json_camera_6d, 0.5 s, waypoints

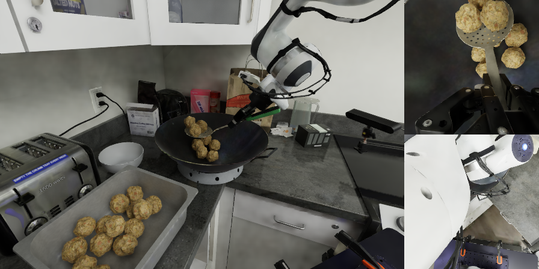R 115 -39 745, -64 61 47, 47 -18 86, 17. Camera 492, 1 -89 -46
{"arm": {"position": [0.115, -0.039, 0.745], "rotation": [-0.608, -0.775, 0.173, 0.472, -0.178, 0.863], "gripper": 0.017}}

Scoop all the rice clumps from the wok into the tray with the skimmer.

{"arm": {"position": [0.113, -0.031, 0.725], "rotation": [-0.613, -0.772, 0.169, 0.444, -0.160, 0.881], "gripper": 0.000}}
